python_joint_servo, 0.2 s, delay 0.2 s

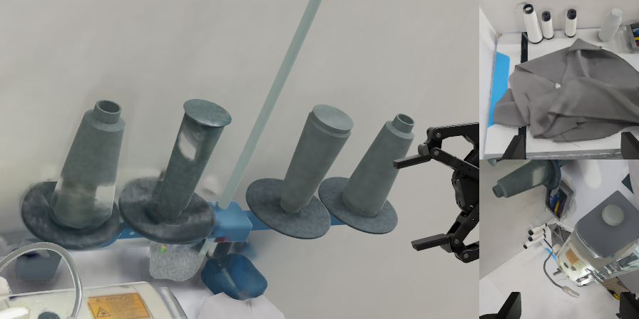R joints -119 -100 -86 -105 149 10, 490 -466 253, 26 82 -51, -65 -24 -72, 88. L joints -46 -54 -109 -85 71 40, 380 357 297, 49 -1 -87, -2 -100 1, 88. Camera -2 197 710, 65 -56 -52, -44 -83 34
right.servo_j([-2.071, -1.740, -1.494, -1.839, 2.594, 0.167])
right.gripper.move(0.088)
left.servo_j([-0.808, -0.945, -1.905, -1.492, 1.237, 0.706])
left.gripper.move(0.088)

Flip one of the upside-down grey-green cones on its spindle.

right.servo_j([-2.160, -1.924, -1.681, -1.958, 3.311, 0.125])
